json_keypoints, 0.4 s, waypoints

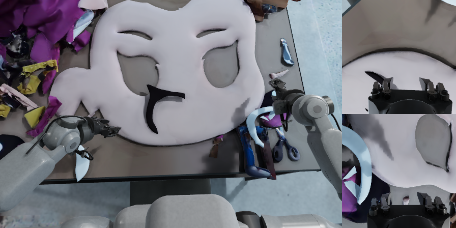R 519 -434 112, 56 -2 -83, 80 29 53, 61. L 387 212 118, 31 -32 -89, 53 84 -12, 59. Camera 120 -5 1076, 30 -1 -95, -3 -100 0
{"right": {"points": [451.9, -431.6, 211.6, 487.2, -445.9, 90.8, 551.4, -422.5, 133.8]}, "left": {"points": [349.2, 251.0, 224.8, 407.9, 245.6, 113.0, 366.0, 178.7, 122.5]}}

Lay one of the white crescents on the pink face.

{"right": {"points": [382.1, -370.4, 203.1, 421.7, -408.7, 88.9, 473.5, -352.2, 117.2]}, "left": {"points": [289.1, 303.9, 232.5, 333.5, 335.0, 116.2, 319.6, 245.4, 122.4]}}
